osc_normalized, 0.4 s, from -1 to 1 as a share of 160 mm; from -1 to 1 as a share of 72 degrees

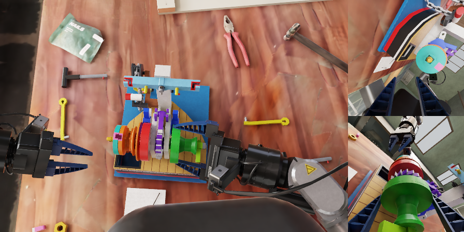R 314 -29 136, 35 92 -16, 64 -11 76, 90. L 293 190 131, -5 -87 -50, 50 -45 74, 38. Camera 134 -7 775, 37 -3 -93, -7 -100 0

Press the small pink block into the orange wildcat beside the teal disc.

[0.000, 0.000, 0.000, 0.000, 0.000, 0.000, -0.47, -0.242, 0.287, -0.133, 0.117, -0.274, -0.335, 0.36]
